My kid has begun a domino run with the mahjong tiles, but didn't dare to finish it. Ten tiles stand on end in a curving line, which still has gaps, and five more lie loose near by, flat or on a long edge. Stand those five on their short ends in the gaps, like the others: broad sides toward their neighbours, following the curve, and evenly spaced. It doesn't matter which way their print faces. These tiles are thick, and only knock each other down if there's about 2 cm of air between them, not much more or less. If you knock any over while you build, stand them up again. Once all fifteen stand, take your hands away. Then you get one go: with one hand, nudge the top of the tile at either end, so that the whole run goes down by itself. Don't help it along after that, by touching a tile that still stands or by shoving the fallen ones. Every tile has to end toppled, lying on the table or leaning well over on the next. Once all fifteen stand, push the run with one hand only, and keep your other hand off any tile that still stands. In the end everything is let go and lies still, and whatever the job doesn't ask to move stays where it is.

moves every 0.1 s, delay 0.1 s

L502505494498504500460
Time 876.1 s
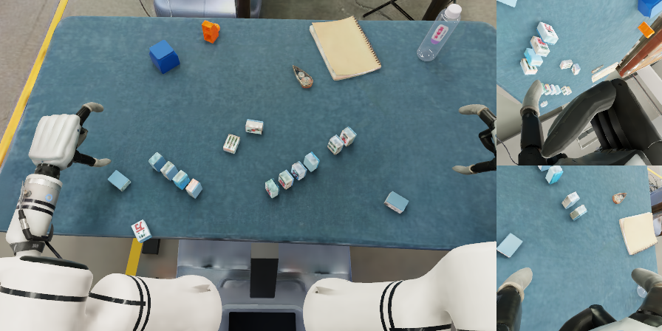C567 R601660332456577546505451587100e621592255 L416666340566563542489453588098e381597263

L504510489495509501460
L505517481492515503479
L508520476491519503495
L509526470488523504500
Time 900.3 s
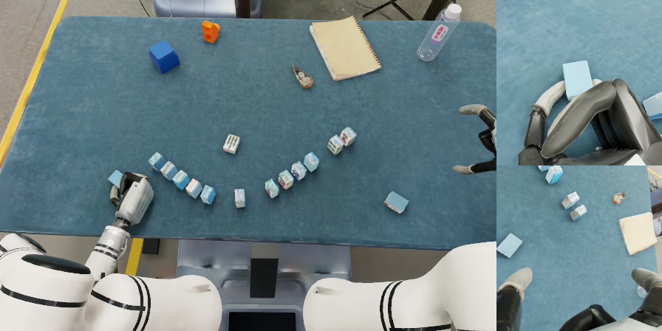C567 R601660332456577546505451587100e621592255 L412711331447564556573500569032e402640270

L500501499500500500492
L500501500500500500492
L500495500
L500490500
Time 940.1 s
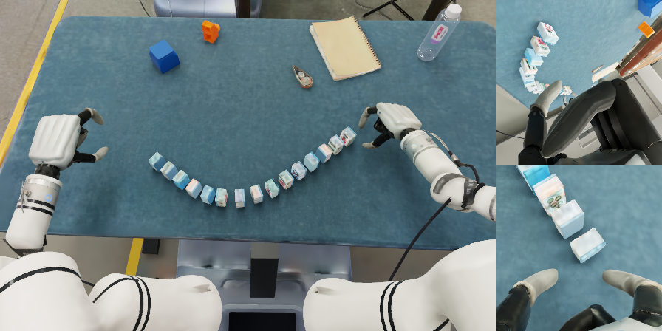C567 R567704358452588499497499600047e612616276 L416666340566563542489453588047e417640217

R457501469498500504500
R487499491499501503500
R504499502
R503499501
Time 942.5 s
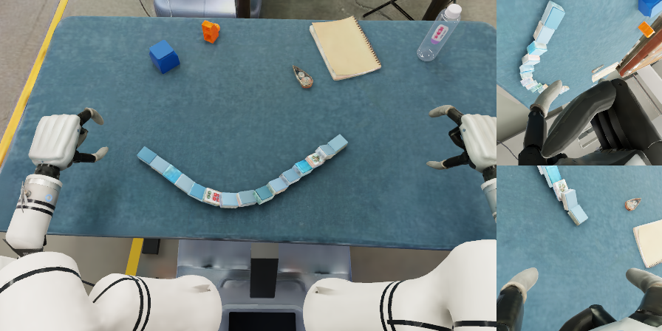C567 R593666335454580539505459591091e620598243 L416666340566563542489453588048e417640217

R519485491506501499500
R515490493504501498500
R507496496
R502499499
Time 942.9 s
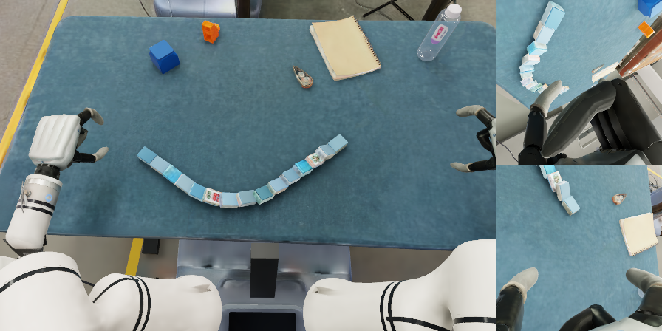C567 R600660332456577546506452587091e620596239 L416666340566563542489453588048e417640217

hold
hold
hold
hold
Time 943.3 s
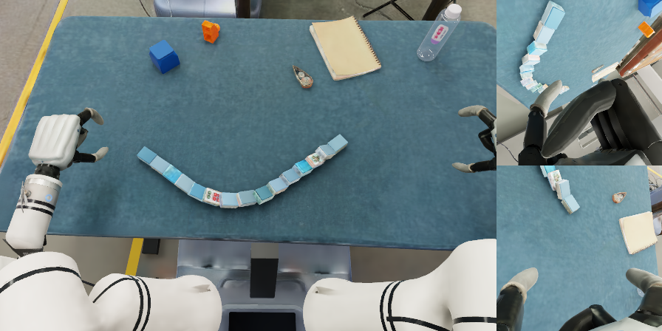C567 R601660332457578546505451587091e619595239 L416666340566563542489453588048e417640217

hold
hold
hold
hold
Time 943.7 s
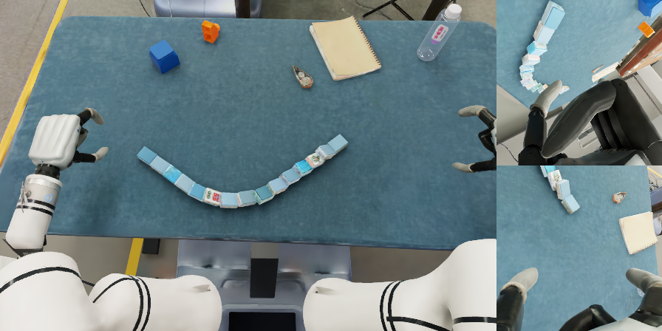C567 R601660332457578546505451587091e619595239 L416666340566563542489453588048e417640217

hold
hold
hold
hold
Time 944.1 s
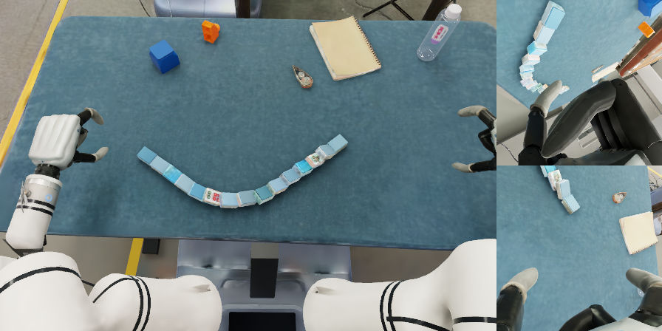C567 R601660332457578546505451587091e619595239 L416666340566563542489453588048e417640217

done
